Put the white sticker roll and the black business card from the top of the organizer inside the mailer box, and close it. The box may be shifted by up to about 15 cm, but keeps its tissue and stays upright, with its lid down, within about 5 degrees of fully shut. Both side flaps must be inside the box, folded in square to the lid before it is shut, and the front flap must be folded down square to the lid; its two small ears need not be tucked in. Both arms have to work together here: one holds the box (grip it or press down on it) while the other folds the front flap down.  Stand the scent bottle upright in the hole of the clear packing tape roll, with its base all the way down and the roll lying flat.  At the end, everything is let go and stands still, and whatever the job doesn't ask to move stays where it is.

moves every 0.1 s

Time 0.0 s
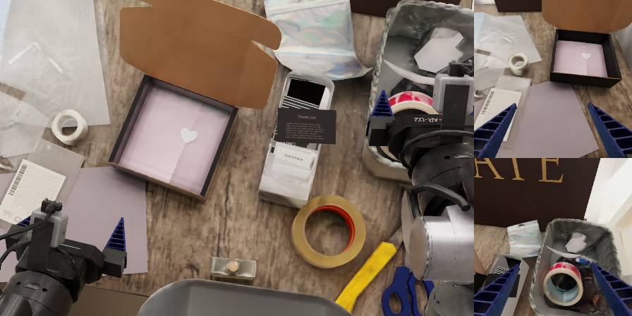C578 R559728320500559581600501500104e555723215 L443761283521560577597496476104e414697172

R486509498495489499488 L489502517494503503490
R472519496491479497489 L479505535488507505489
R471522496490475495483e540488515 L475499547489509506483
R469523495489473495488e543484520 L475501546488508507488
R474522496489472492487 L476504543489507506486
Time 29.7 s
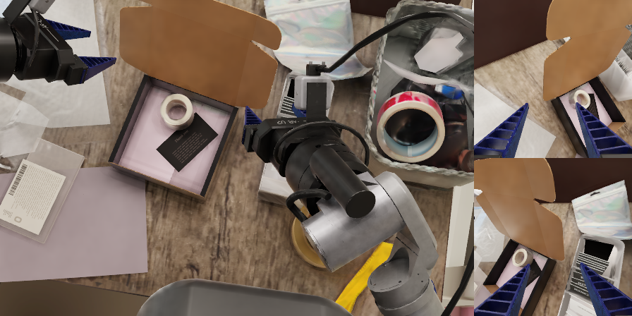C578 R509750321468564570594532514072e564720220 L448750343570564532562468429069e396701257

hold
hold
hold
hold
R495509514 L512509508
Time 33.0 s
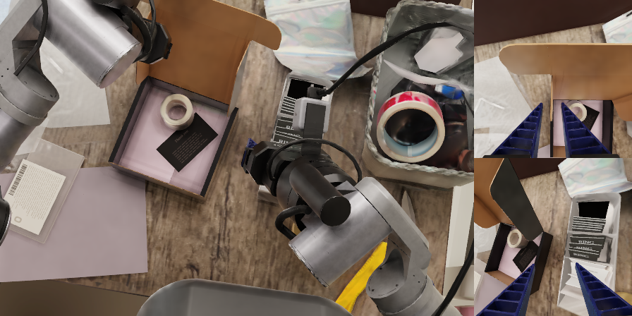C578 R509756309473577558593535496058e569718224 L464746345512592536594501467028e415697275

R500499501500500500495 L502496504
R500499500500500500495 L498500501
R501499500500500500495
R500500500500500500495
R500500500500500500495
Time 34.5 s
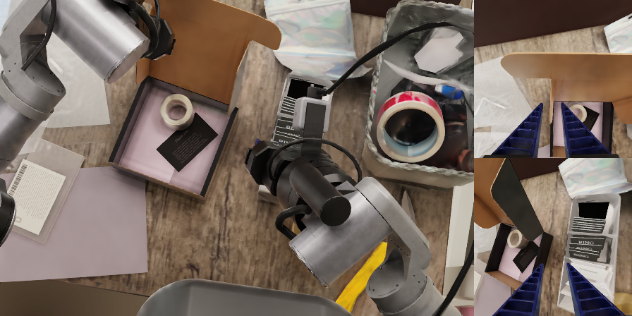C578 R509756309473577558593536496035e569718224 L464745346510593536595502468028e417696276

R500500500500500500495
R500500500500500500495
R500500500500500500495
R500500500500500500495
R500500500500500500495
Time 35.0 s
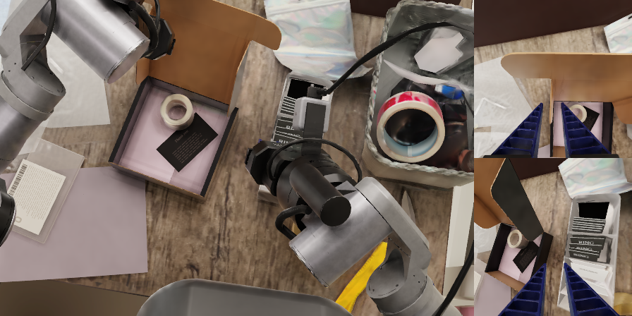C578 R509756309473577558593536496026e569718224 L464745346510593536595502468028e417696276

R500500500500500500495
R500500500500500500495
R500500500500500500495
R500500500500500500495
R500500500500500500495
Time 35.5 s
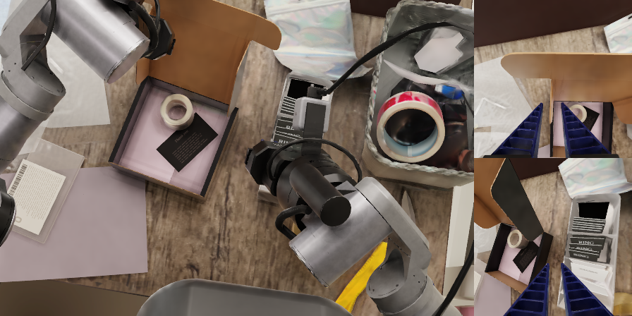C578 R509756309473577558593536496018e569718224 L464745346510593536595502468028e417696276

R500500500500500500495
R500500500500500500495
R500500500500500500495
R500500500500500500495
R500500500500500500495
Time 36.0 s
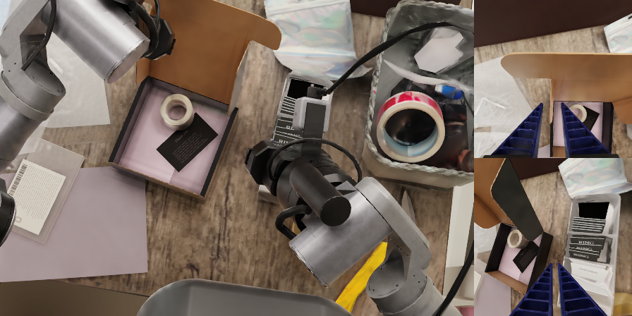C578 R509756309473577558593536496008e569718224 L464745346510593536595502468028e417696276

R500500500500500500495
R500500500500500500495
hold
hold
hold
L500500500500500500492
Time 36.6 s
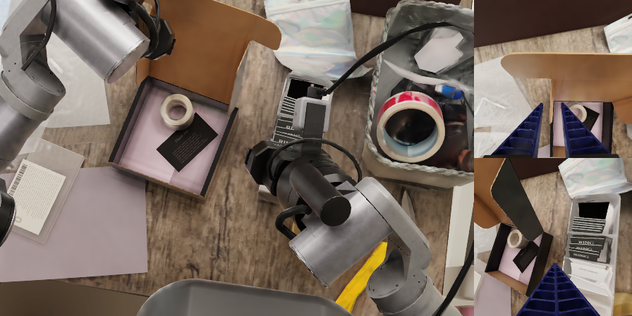C578 R509756309473577558593536496000e569718224 L464745346510593536595502468028e417696276

L500500500500500500492
L500500500500500500485
L500500500500500500487
L500500500500500500489
L500500500500500500493
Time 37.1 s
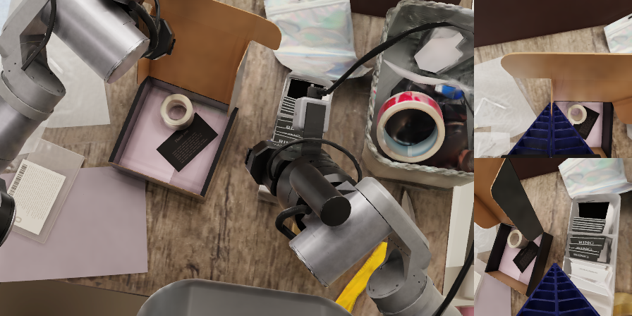C578 R509756309473577558593536496000e569718224 L464745346510593536595502468004e417696276

hold
hold
hold
hold
L498499493506500498499
L496498487512500496499
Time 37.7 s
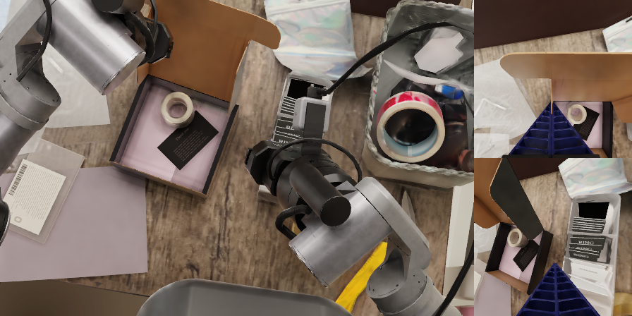C578 R509756309473577558593536496000e569718224 L464745345512591540595502469002e415697274

L494500481516501495499
L494500479518501494499
L494502476520501494499
L493503474521501493499
L494507471521501492499e475513425
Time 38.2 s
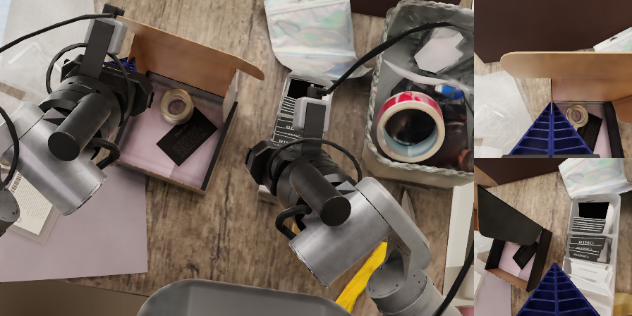C578 R509756309473577558593536496000e569718224 L459744335523566571595501469002e398709244

L493510471522500492499
L494514471522501493499
L494517471521501493499
L493521473520500493499
L491523476519499492499
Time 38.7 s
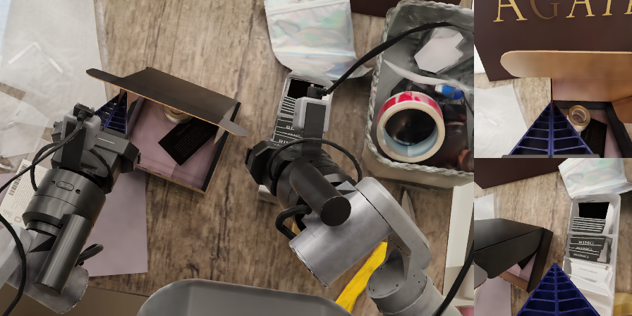C578 R509756309473577558593536496000e569718224 L457748325532529590594500467002e400714206

L490524480517499493499
L490523482517499494499
L490522485515498495499
L491520488513498495499
L495512495507499497519e505505511
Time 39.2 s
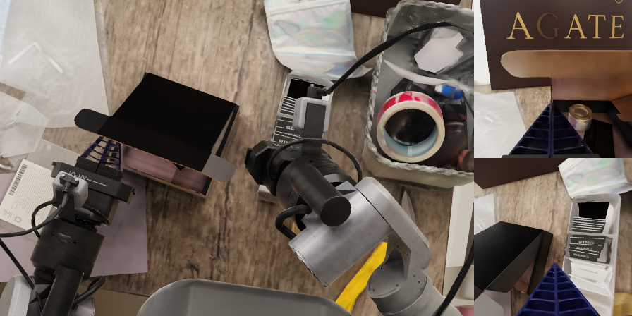C578 R509756309473577558593536496000e569718224 L454756317533496594594499467002e430719195

L498506499501499499519e496502504
L502500500500501500513
hold
hold
hold
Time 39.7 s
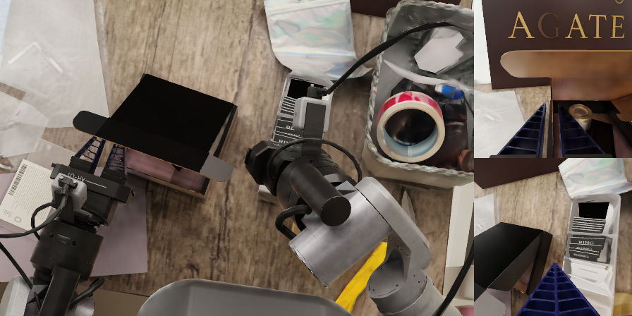C578 R509756309473577558593536496000e568717225 L453758316533495594594498467019e428719195

hold
L495501481
L489502463
R485499511495495499500 L488505454494500502500
R470497521490491497500 L491503455489500504500e477470459
R465494529491490497500 L497500455483501507492e468460455
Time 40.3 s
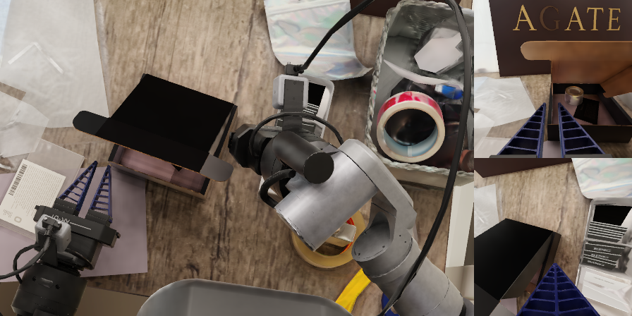C578 R501756314470582548594534501000e563715236 L448759298532507594595499468018e422710182

R465496526491490497500 L503500454477503509492
R468503517493494498500 L507498463477502508489
R468507510496497499500e480484526 L510499471478502508493
R472515501498498499500e489489516 L512500484481501506493
R478516498 L513501493485501505500
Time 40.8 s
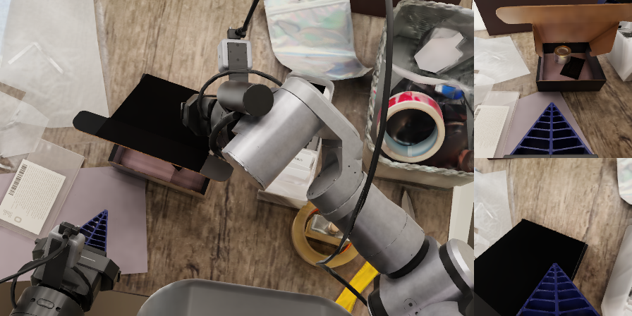C578 R486758321468586539594532506000e553708252 L449762283530546584594500466000e407694172

R486520493 L515502500486501504500
R492520493 L516504502486501505500
R497522494e504499501 L516503504486501505500e497525526
R497521497e505496504 L516504505485501504500
R500518502 L510500505493501502500
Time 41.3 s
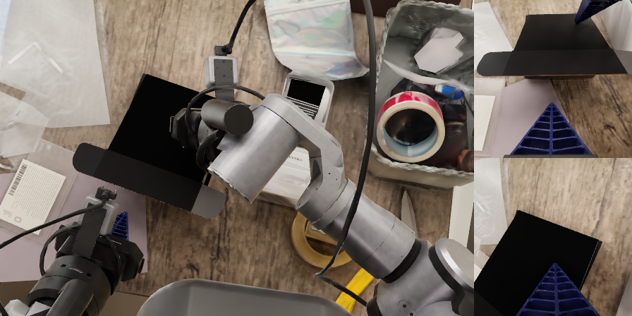C578 R482768319468586539594532507000e552708252 L456765283524571567594500466000e402704185

R500516503 L505497504
R499512502
R500510500e503495505
R499506499e504495506
R502504499
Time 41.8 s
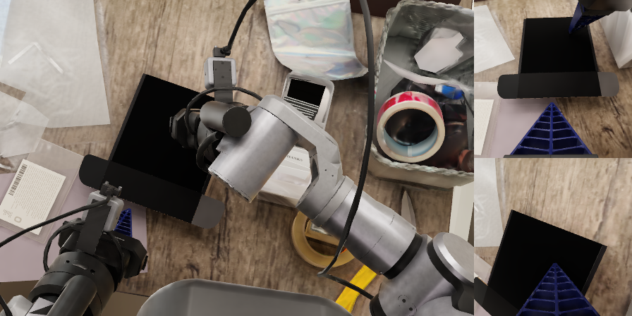C578 R481772320467586539594533507000e553707253 L457764284525570567594500465000e403705187

R502504498
R502503498
R502503498
R502503498
R502503498
R502503498
R502503498
R502503498
R502503498
R502503498
R502503498
R502503498 L508509509
R502503498 L517517519
R502503498 L514520517
R502503498 L507521509
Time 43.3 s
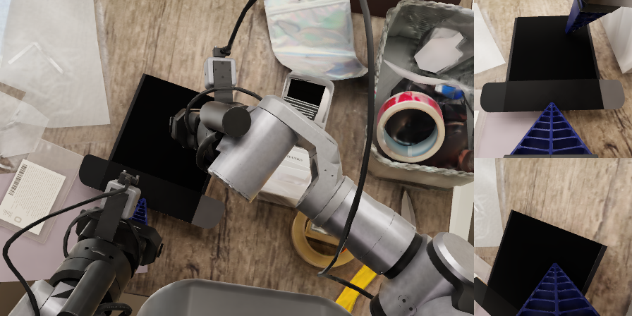C578 R481772320467586539594533507000e553707253 L462771289525570567594500465000e407711191

R502503498 L502522505
R502503498 L502521506
R502503498 L503518510
R502503498 L504515514
R502503498 L504510515
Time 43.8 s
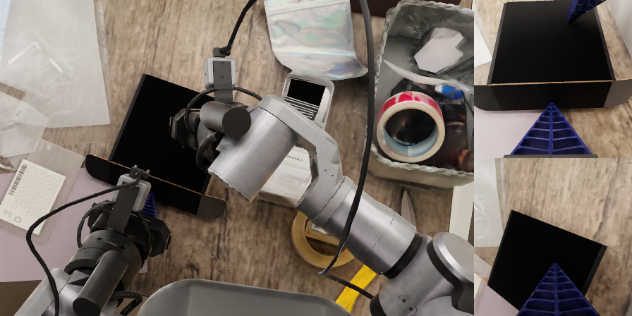C578 R481772320467586539594533507000e553707253 L464781293525571566594501465000e410714195

R502503498 L503507514
R502503498 L503504513
R502503498 L503502512
R502503498 L503500509
R502504498 L501499505
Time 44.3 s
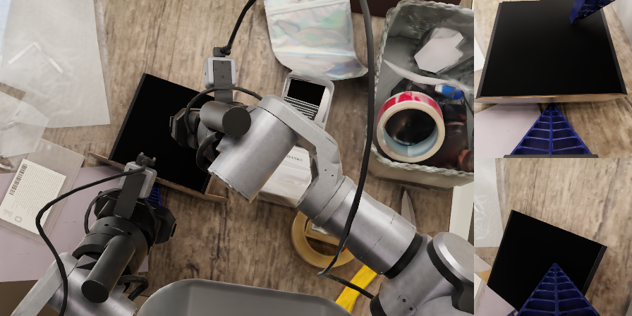C578 R481772320468586539594532507000e553707253 L465783297524571566594501465000e412717200

R502504498 L501498503
R502504498 L501498503
R502503498 L501498503
R502503498 L501497503
R502503497 L500497503
R502504497 L500498502
R502504497 L500498502
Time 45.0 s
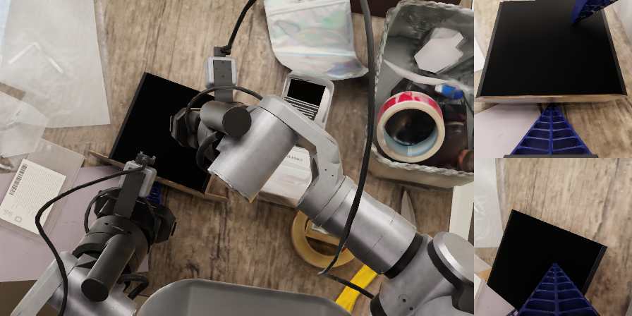C578 R481772320468586539594532507000e553707253 L465783297524571566594500465000e412717200

R502504497 L501498501
R501503497
R501503497
R501504497
R501504497
R501503497 L496487488
R501503497 L492473475
R509494494 L488472465
R517484491 L488473464
R519475494e526492503 L493487477
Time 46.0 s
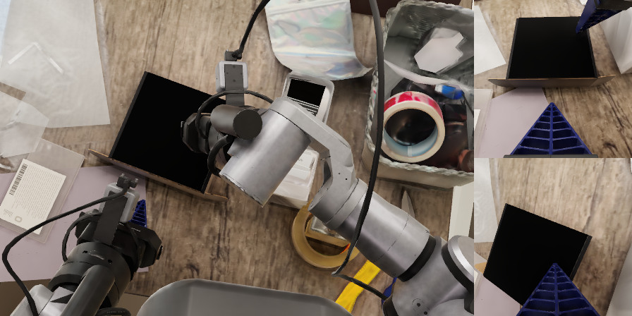C578 R486769317469587538595531506000e557707252 L462769287525569568594500465000e407709189

R516471496e524491503 L497500489
R509482499 L497505495
R499492500 L497505495
R498497500 L498505495
R498498501 L498506495
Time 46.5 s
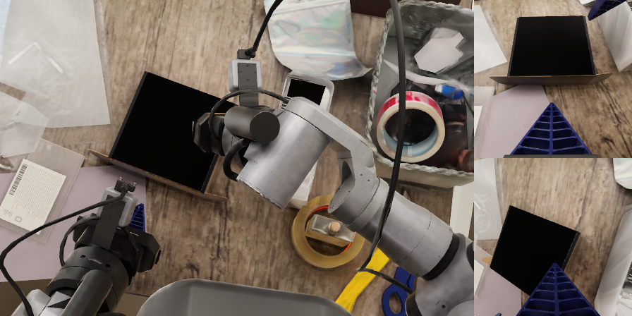C578 R490764316469587538595532506000e563705253 L461768286525570567594500465000e406708188

R498498502 L498504496
R498498501 L499503498
R499498501 L500502499
R499498501
R499498501
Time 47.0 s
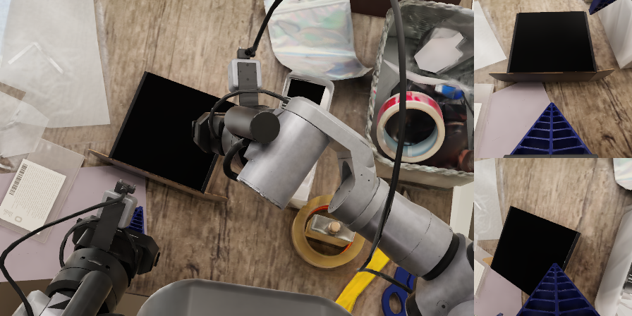C578 R490764316468587538595532506000e563705253 L461769285525570567594501465000e406708188

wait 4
R500500500500500500540 L500500500500500500540
R500500500500500500540 L500500500500500500540
R500500500500500500540 L500500500500500500540
R500500500500500500529 L500500500500500500530
R500500500500500500516 L500500500500500500517
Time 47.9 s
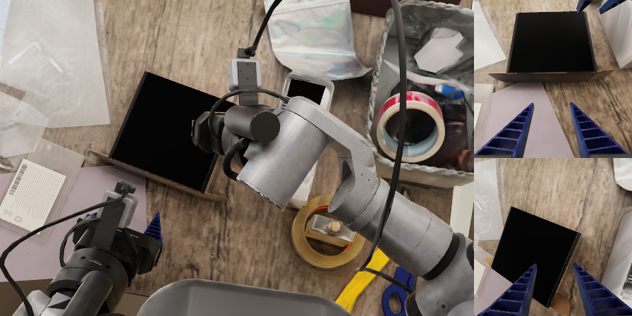C578 R490764316468587538595532507056e563705253 L461769285525570567594500465056e406708188

R500500500500500500506 L500500500500500500506
hold
hold
hold
hold
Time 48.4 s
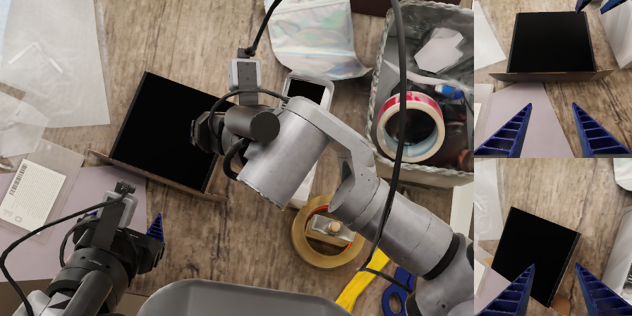C578 R490764316468587538595532507059e563705253 L461769285525570567594500465059e406708188

hold
hold
hold
hold
hold
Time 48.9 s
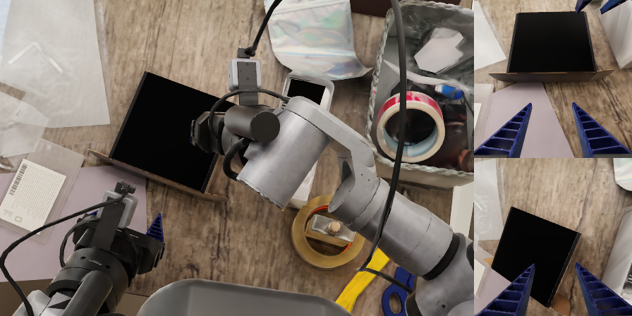C578 R490764316468587538595532507059e563705253 L461769285525570567594500465059e406708188

hold
hold
hold
hold
hold
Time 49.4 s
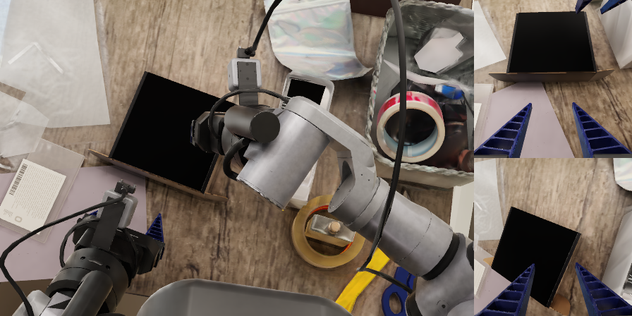C578 R490764316468587538595532507059e563705253 L461769285525570567594500465059e406708188

done
